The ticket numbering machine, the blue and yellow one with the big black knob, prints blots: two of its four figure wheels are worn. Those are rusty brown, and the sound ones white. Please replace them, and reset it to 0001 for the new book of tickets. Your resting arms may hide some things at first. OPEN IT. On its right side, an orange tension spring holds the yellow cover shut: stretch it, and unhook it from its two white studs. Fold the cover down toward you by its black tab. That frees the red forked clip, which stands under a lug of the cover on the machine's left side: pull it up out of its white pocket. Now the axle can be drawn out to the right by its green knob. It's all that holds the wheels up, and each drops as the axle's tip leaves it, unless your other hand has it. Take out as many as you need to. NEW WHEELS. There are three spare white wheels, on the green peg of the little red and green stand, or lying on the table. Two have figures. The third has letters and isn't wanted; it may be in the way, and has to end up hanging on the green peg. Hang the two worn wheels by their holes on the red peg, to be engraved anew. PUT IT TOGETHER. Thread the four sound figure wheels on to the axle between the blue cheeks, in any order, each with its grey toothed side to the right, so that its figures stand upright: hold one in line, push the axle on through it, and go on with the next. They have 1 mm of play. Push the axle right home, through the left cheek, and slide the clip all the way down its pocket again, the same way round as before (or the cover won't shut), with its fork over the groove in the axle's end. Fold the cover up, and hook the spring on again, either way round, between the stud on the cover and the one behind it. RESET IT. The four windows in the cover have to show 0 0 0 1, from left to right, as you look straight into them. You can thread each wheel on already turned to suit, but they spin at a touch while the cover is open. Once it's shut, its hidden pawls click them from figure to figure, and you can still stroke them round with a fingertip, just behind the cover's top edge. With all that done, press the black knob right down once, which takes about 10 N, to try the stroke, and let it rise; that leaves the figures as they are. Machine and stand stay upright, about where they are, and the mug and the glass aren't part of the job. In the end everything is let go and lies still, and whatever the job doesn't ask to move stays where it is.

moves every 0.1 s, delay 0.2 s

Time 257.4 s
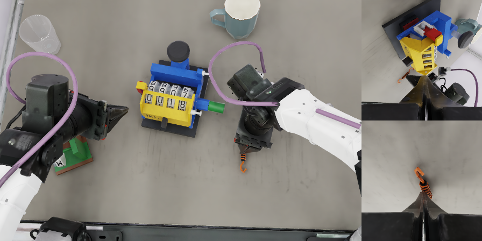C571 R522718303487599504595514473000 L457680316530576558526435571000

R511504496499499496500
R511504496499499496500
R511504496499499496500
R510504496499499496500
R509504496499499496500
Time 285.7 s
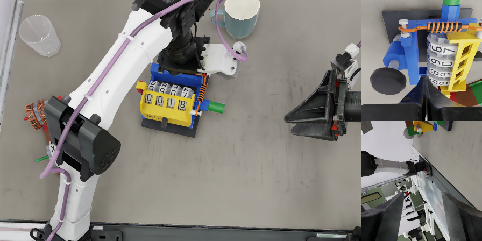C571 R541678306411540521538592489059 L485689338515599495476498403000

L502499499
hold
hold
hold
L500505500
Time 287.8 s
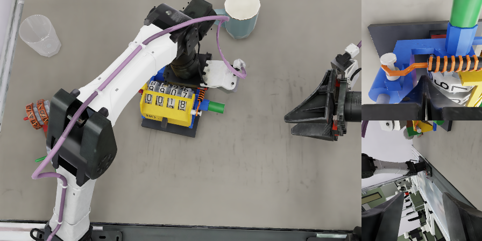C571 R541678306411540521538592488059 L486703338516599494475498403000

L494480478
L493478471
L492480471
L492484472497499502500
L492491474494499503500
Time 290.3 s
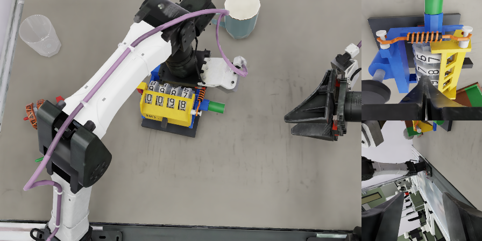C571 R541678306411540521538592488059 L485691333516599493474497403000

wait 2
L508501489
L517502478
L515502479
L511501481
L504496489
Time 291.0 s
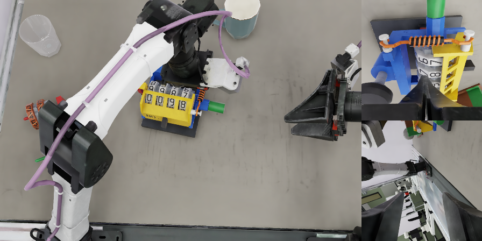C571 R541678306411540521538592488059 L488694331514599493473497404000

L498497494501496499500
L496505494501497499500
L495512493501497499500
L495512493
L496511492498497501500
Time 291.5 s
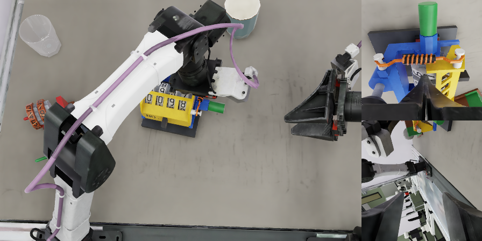C571 R541678306411540521538592488059 L490694330516599495472500404000

L495511492496497502500
L494510489495497502500
L496511495495497502500
L498512501495497502500
L498514504494498502500
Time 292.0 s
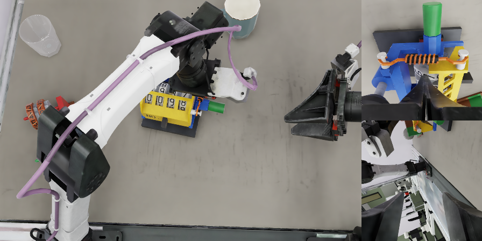C571 R541678306411540521538592488059 L490695331518598499472503404000

L500516505494498502500
L499517503494499502500
L499514499495499502500
L498508495495500502500
L498503493496500501500
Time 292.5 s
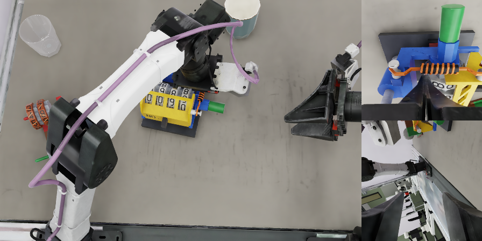C571 R541678306411540521538592488059 L492700335517599498474503403000

L497500492496500501500
L497499492496500501500
L499494500496500501500
L500491507496500501500
L501491507497500500500
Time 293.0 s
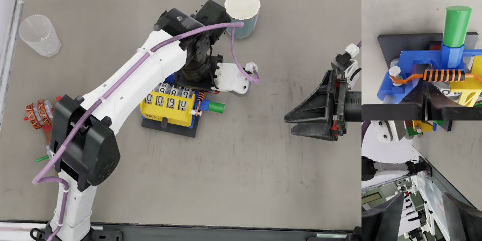C571 R541678306411540521538592488059 L492701336516599497474502403000

L499493503
L496492498
L498479496
L499467494
L499471494
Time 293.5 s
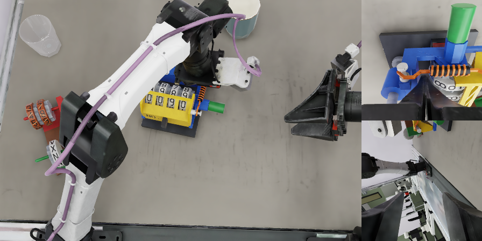C571 R541678306411540521538592488059 L492699337514599494475498403000

L499481493
L498493493
L499494495
L501494498
L502494499
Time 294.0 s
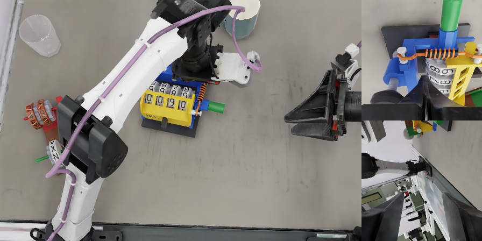C571 R541678306411540521538592488059 L491693336514599494475498403000

L502494500
L502495500
L501497500
L501497500
L500497501
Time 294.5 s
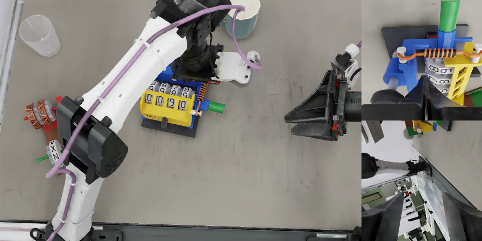C571 R541678306411540521538592488059 L491692336516599494475498403000

L500497501
L500498501
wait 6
L496500484
L493502470
L492502469
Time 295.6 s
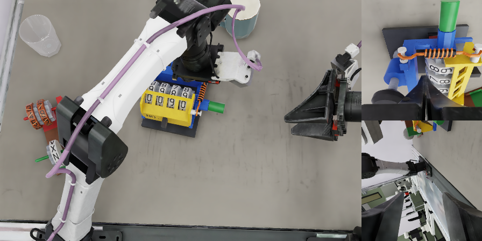C571 R541678306411540521538592488059 L491692335516599494474498403000

L501496484503499498500
L509497498504499497500
L507505502
L505508500
L504510499
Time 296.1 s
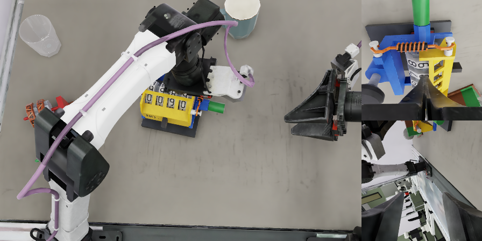C571 R541678306411540521538592488059 L488690328516599494473498404000

L504512499
L503519498
L503524498
L503521498
L504512500
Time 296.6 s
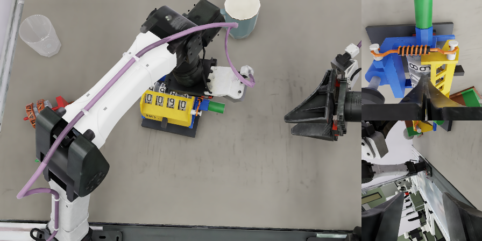C571 R541678306411540521538592488059 L488694328515599493474497403000

L504510500
L504511499
L505511504
L506511510
L506513513
L507514515
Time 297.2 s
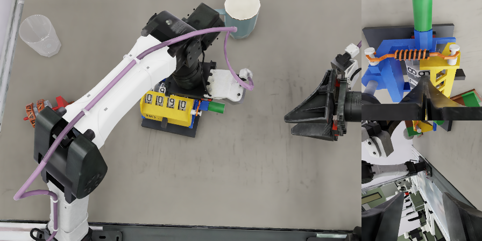C571 R541678306411540521538592488059 L488694328516599494474499403000

L505514512
L503514508
L502513505
L502513503
L502503506497500502500
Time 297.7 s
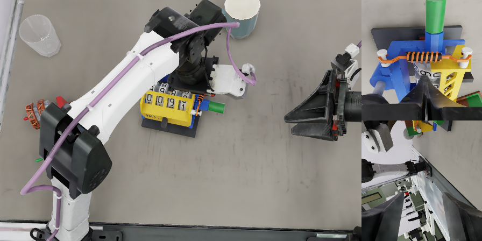C571 R541678306411540521538592488059 L489695331517598497475501403000

L503494510497500502500
L502492509497500502500
L497489503
L494489496497500502500
L494490495497501502500
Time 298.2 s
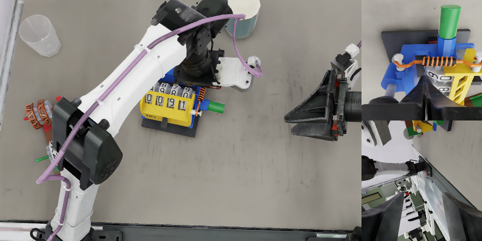C571 R541678306411540521538592488059 L493694335517598497475501403000

L495489496
L496488498
L496492498
L496497498
L495501497497500502500
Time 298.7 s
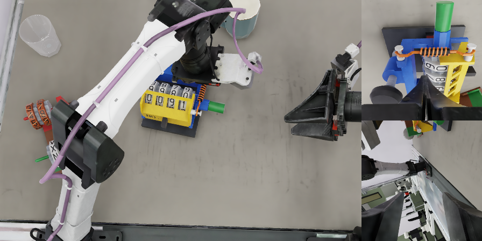C571 R541678306411540521538592488059 L492689334517598496475501403000

L495501499
L496501500
L497501500
L498501500
hold
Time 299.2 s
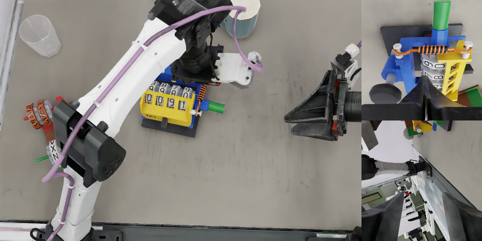C571 R541678306411540521538592488059 L492689334516599494475499403000

hold
hold
hold
hold
hold
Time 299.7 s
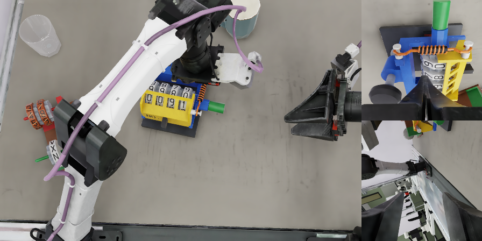C571 R541678306411540521538592488059 L491689334515599494474498403000

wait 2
L488504492
L477509484
L471510480
L482495490505500497500
L489491497505500498500
L496497501504500499500
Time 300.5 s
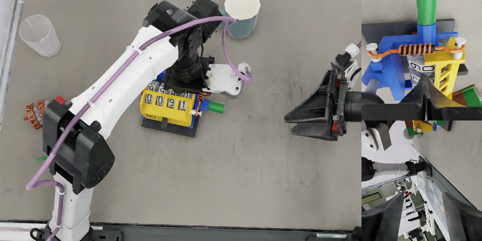C571 R541678306411540521538592488059 L485693328514599491475495403000

L499499501503501499500
L498501499
L498501499
L498508499
L499511500503500499500
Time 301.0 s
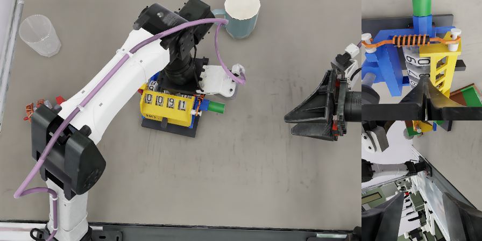C571 R541678306411540521538592488059 L484694329515599491474495404000

L499511499
L499511500
L499511500
L499511499
L500511505
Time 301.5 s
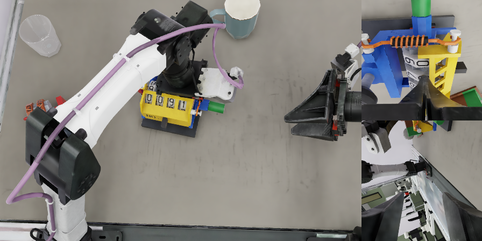C571 R541678306411540521538592488059 L484694329517598494474498403000

L501512510
L502513513
L503514516
L502515513
L500514507
L499512500497500503500
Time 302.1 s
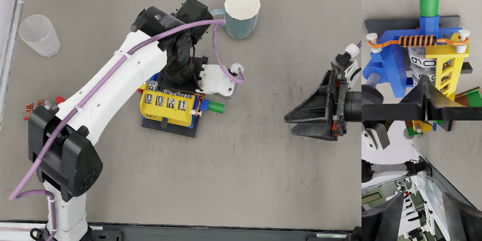C571 R541678306411540521538592488059 L485695333518598497474502403000

L497507494496500503500
L497497498496499503500
L498488502496499503500
L498486502496499503500
L499485501498500502500
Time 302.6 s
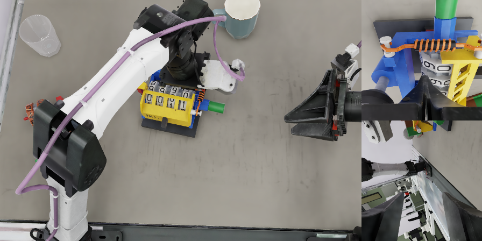C571 R541678306411540521538592488059 L485696335517598496474501403000

L496486497
L496486496
L497485498
L499482500
L499485501
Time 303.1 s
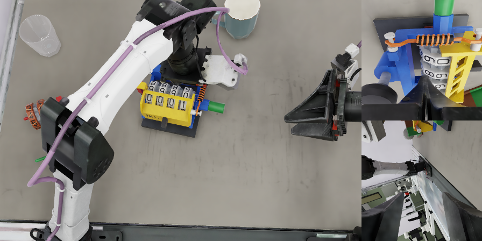C571 R541678306411540521538592488059 L485693335516599494474498403000

L499490500
L498495499
L499496500
L500496501
L500496502
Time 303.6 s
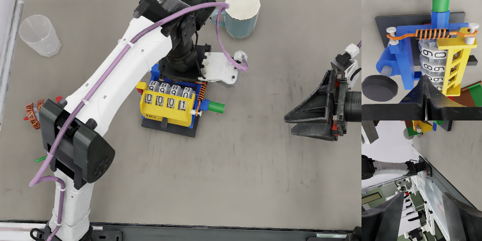C571 R541678306411540521538592488059 L485690335516599494474498403000

L500496502
L500497502
hold
hold
hold
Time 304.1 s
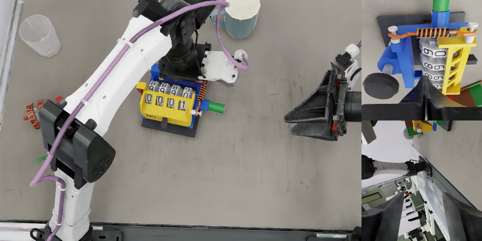C571 R541678306411540521538592488059 L486689335516599495474499403000

hold
L499488501506499498500
L500475502513499495500
L499466504518499493500
L501455506523500491500
L503456524521499491500
L505466537516499493500
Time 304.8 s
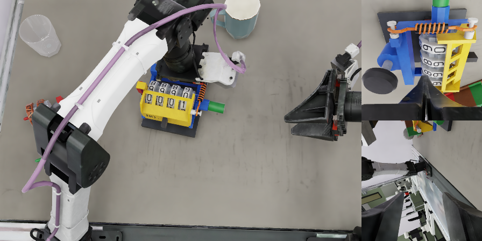C571 R541678306411540521538592488059 L484684335518598503474507404000

L506481539509500496500
L503500537504500498500
L498515530
L498522517
L501524510
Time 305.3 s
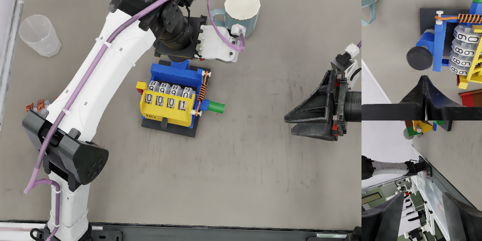C571 R541678306411540521538592488059 L486677348524596516477522405000

L503515502
L505505503503502498500
L506498504505502496500
L506506504504502497500
L505512501503502497500
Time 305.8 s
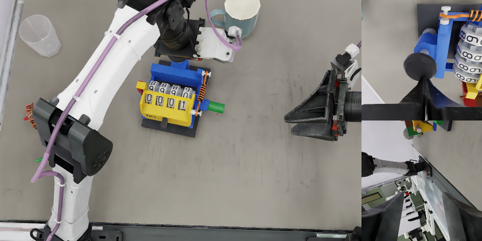C571 R541678306411540521538592488059 L485684350522597513476519405000

L505518500503502498500
L505525498
L504532497
L503537497
L502541496
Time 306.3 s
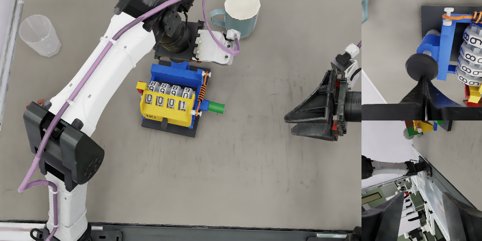C571 R541678306411540521538592488059 L485686350525595518477525406000

L501544495497501501500
L501547494496501502500
L501552493495501503500
L501558491493501504500
L501558491492501504500
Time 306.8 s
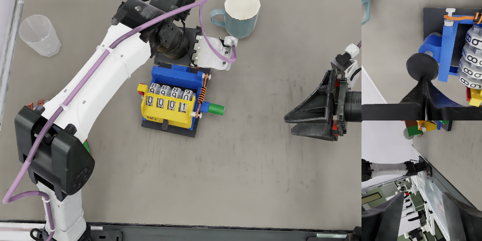C571 R541678306411540521538592488059 L485688350528593523477530407000

L500558491491501505500
L501558491489501505500
L501558491489501505500
L501558491489501505500
L501558491489501505500
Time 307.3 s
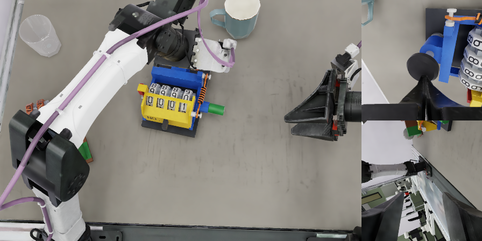C571 R541678306411540521538592488059 L485688350529592526478533408000

L501547493489501505500
L501536495489501505500
L502522498489501505500
L502509500489501505500
L503494500491501504500
L503481498493501503500
L501474494494501502500
L499466491494501502500
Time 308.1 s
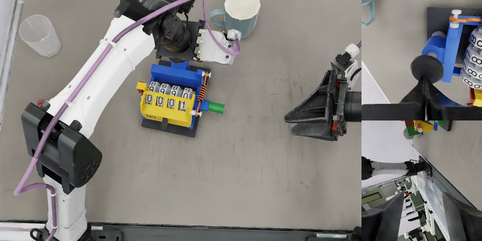C571 R541678306411540521538592488059 L486683353526594521477527407000

L498472489496501501500
L497485487496501501500
L495502484493501502500
L498504489495501501500
L501502493497501500500
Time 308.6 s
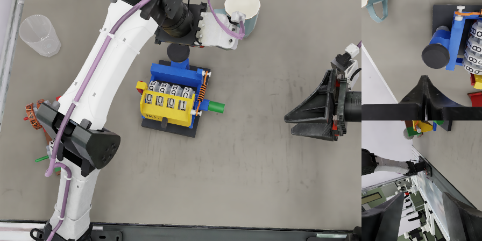C571 R541678306411540521538592488059 L486675352524595519476524406000

L503501497
L504501498
L503500499
L502500500
hold
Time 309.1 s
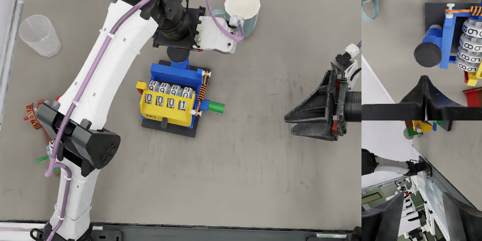C571 R541678306411540521538592488059 L485675351524596516476522405000

hold
hold
hold
L485489499502500499540
L469478498503500498540
L459477489502500499540
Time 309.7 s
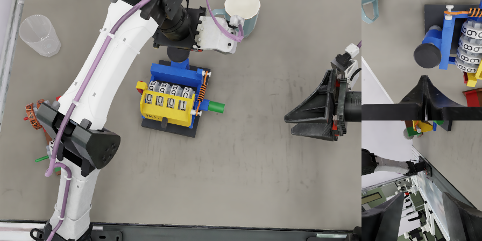C571 R541678306411540521538592488059 L486675351524596516475522406009

L453470483504500498522
L460470478504501498518
L466473476505502498509
L468479478505502498500
L469487479504502498500
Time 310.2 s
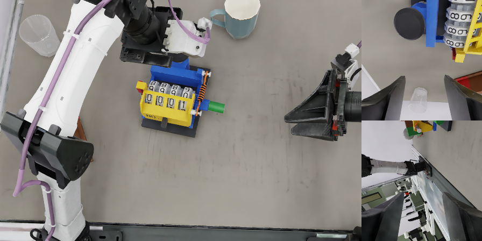C571 R541678306411540521538592488059 L469670345523596513477519405060

L465486479504501498500
L463484480505501498500
L466485479505501498500
L466486478505502498500
L467487477504502498500
